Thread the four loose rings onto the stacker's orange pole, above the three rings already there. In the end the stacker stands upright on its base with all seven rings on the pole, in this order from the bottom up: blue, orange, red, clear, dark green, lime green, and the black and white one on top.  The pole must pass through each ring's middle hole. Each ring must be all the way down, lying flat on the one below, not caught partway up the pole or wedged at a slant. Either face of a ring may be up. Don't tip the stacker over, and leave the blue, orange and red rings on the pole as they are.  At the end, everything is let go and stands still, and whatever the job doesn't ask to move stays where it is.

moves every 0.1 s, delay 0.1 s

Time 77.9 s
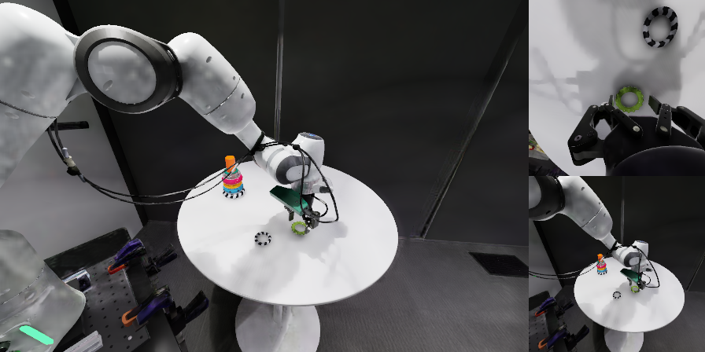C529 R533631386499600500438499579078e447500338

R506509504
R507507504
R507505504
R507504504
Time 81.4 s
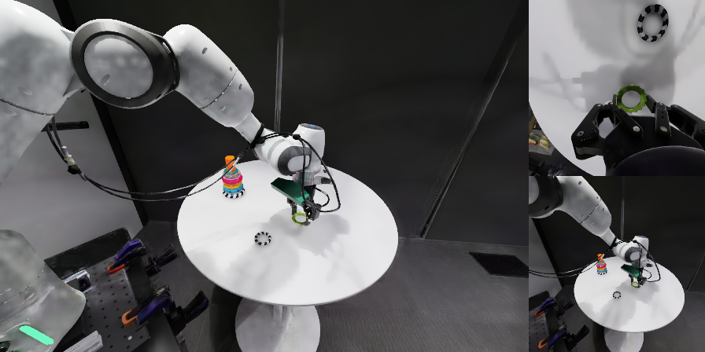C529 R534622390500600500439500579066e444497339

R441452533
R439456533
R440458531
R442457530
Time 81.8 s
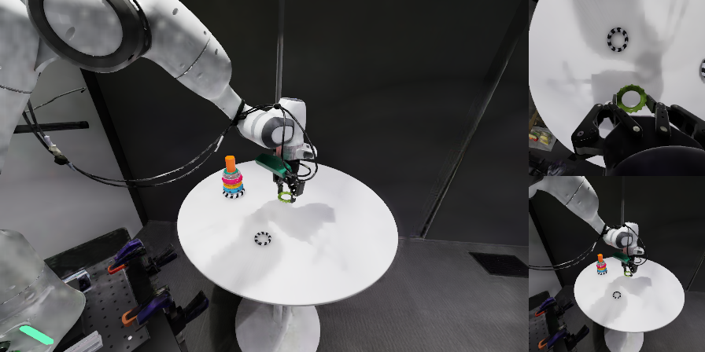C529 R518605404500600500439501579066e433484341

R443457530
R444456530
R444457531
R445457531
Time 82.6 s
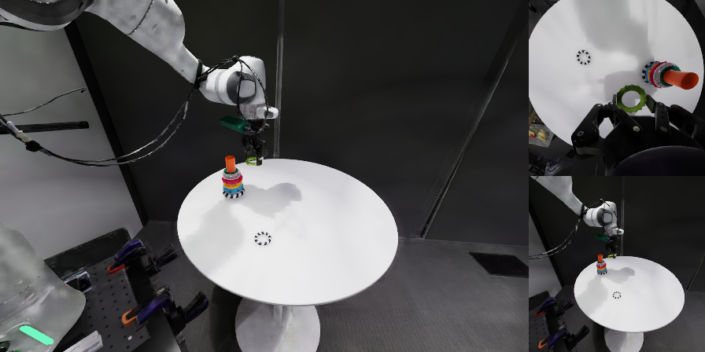C529 R487580427500600500439500579066e416472341

R472489515
R472495516
R470499519
R466501523
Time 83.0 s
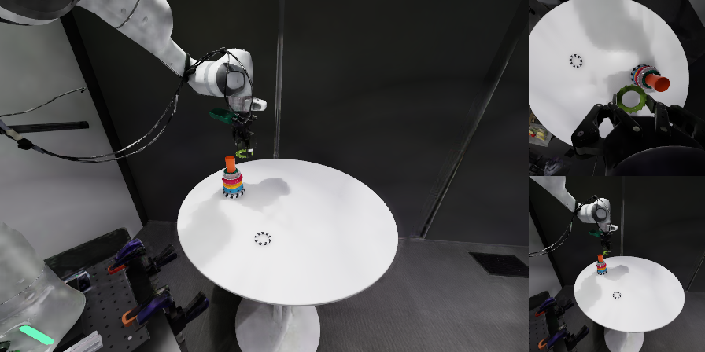C529 R480577432500600500439500579066e413470341

R471501520
R474504518
R479506515
R482508514
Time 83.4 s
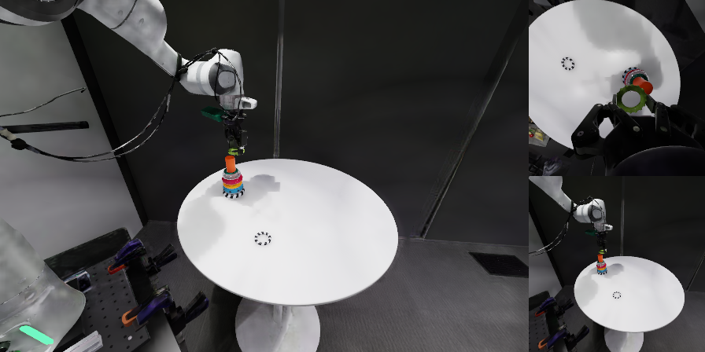C529 R471577438500600500439501579066e411470343

R484510513
R487510512
R489510511
R491509511
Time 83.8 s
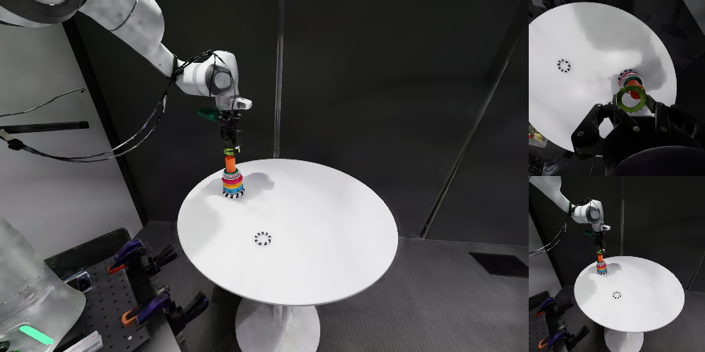C529 R467578441500600499439501579066e410471344

R492508512
R492507512
R492507513
R495507512
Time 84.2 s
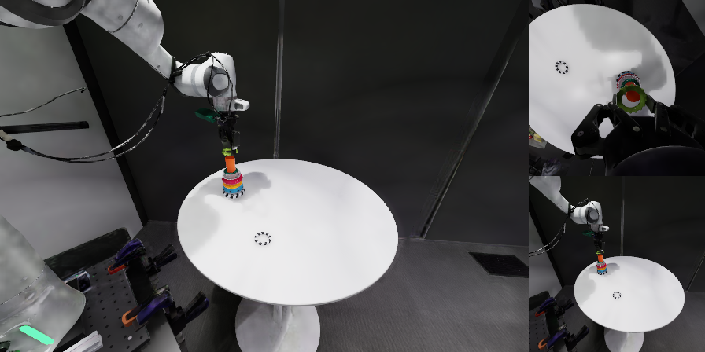C529 R464579442500600498439501579066e410471345

R497506511
R499505510
R500505509
R501505509
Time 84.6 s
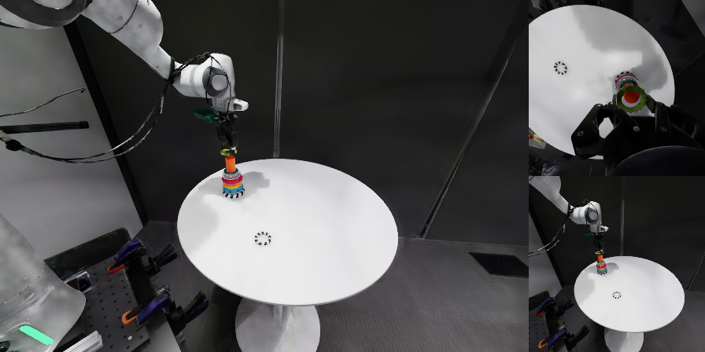C529 R463580443500600498439501579066e410471345

R501504508
R502503506
R502501504
R503499502
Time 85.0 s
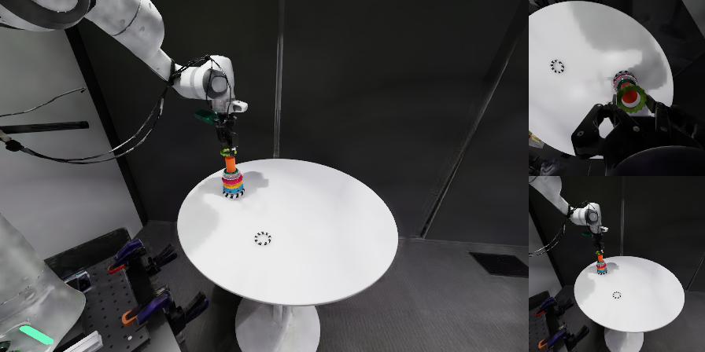C529 R462581444500600499438501579066e410472346

R502499501
hold
hold
hold
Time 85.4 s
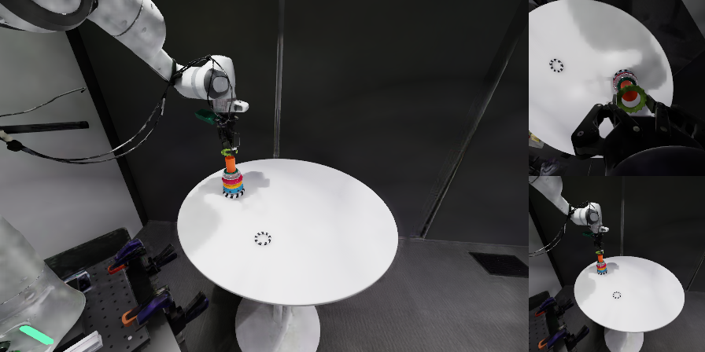C529 R463581445500600500439500579066e411472346

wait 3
R500504499
R500508499
R500511499
R500512500
R500513500
R500515500
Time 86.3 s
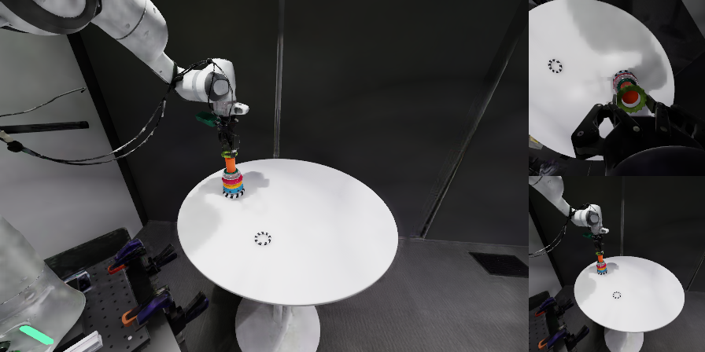C529 R463584445499600499438500579066e411473347

R500518499
R499521499
R499524498
R499524497
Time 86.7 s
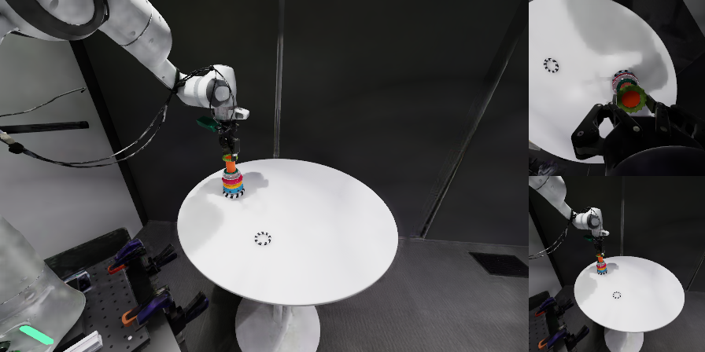C529 R463589446499600499438500579066e413475349

R499522497
R499515496
R499512496
R499510496
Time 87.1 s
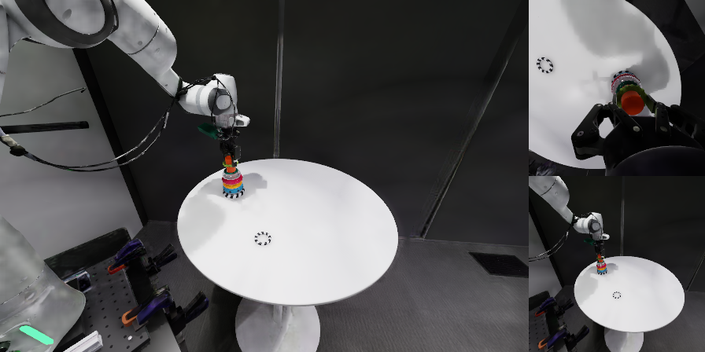C529 R463595446499600499438500578066e414477351

R499510496
R499510496
R499511496
R499511496
